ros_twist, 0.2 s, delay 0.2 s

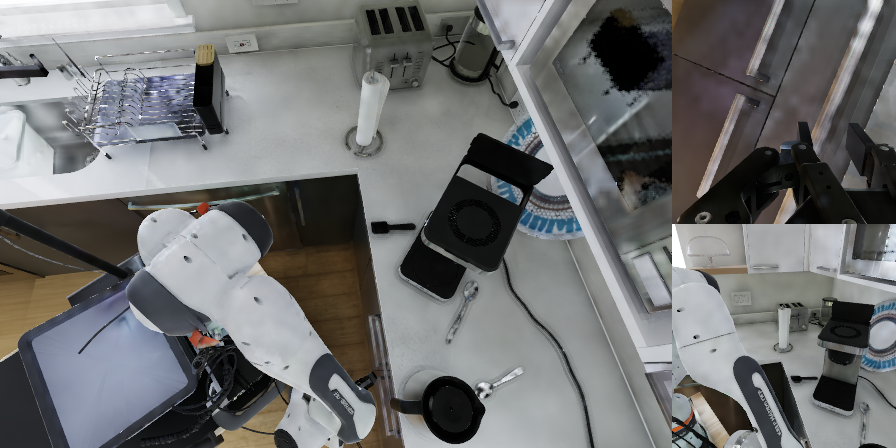R 204 -447 -25, 63 -8 -78, 77 -4 63, 32. Camera 149 -369 1008, 24 32 -92, 79 -61 0

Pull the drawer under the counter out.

twist: {linear: {x: -0.043, y: -0.092, z: -0.018}, angular: {x: -0.06, y: -0.12, z: -0.52}}
gripper: {position: 0.035}
